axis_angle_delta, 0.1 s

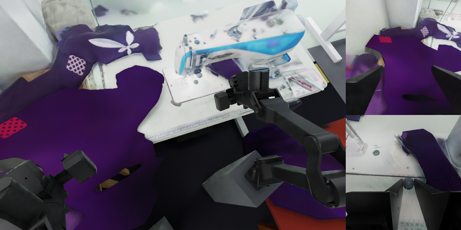R 296 -367 54, 64 -21 -74, -30 -96 1, 18. L 351 229 277, 77 -1 -63, -1 -100 0, 86. Camera 135 42 755, 29 -23 -93, -62 -79 0

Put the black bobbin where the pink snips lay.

right position: 2.1 6.3 0.0; rotation: 0.01 -0.11 0.99 6.5; gripper: 1.3
left position: 0.0 0.0 0.0; rotation: 0.11 -0.29 -0.95 0.1
